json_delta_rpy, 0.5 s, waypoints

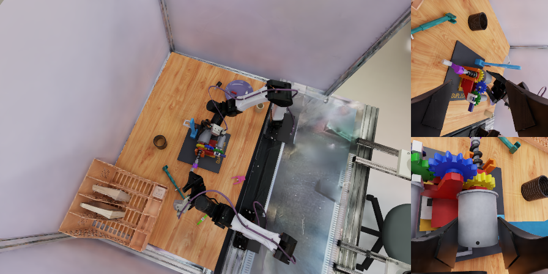R 350 -79 80, 20 86 -46, 90 2 43, 60. L 322 191 222, 82 -34 -47, 27 -50 82, 84. Camera 214 303 1349, 10 -28 -95, -94 -34 0

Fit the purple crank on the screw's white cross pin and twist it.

{"right": {"position": {"x": -0.1, "y": 2.4, "z": -0.1}, "rotation": {"roll": 0.1, "pitch": 0.1, "yaw": -0.1}, "grip": 0.29}, "left": {"position": {"x": 0.1, "y": 0.1, "z": 0.0}, "rotation": {"roll": 0.1, "pitch": -0.1, "yaw": -0.1}, "grip": 1.00}}
